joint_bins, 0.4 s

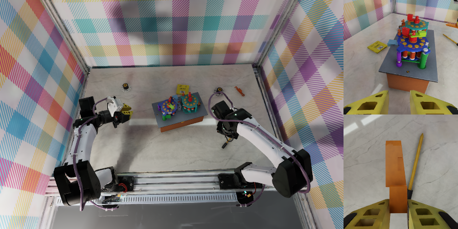R joints 28 69 51 -63 19 55, 217 -253 118, 28 -22 -93, -49 -87 6, 15. L joints 12 67 44 -25 67 46, 288 209 212, 44 -84 -31, -88 -47 1, 20. Camera -162 21 959, 49 -1 -87, -2 -100 -1

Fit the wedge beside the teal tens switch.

138 126 127 144 119 80 0 128 128 128 128 128 128 49
